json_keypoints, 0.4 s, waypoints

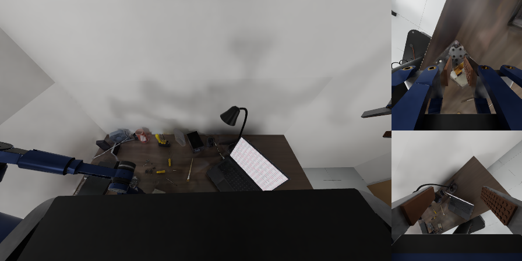R 253 -513 564, 54 12 -83, -54 -71 -45, 75. L 141 303 58, -1 1 -100, 85 52 0, 21. Base. Camera 21 2 861, 62 2 -78, -2 -100 -4
{"right": {"points": [188.7, -526.7, 663.8, 279.3, -479.0, 585.1, 227.6, -546.8, 542.3]}, "left": {"points": [141.9, 302.1, 178.4, 158.4, 313.7, 58.3, 123.4, 292.5, 58.5]}, "base": [0.0, 0.0, 0.000]}

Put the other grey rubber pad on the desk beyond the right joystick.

{"right": {"points": [188.8, -526.9, 663.9, 279.3, -479.2, 585.2, 227.7, -547.0, 542.4]}, "left": {"points": [211.1, 299.5, 200.4, 226.3, 308.8, 80.2, 192.6, 290.9, 80.6]}}
